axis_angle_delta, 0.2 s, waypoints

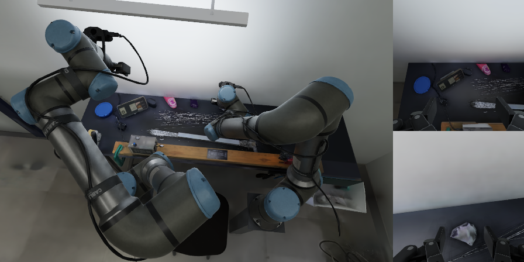R 559 -90 36, 47 -6 -88, -12 -99 1, 61. L 378 365 426, 49 0 -87, 1 -100 1, 88. Camera -176 13 1028, 48 3 -87, 9 -100 2

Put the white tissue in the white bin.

right position: 0.2 0.0 -1.3; rotation: 0.48 0.45 0.76 0.9
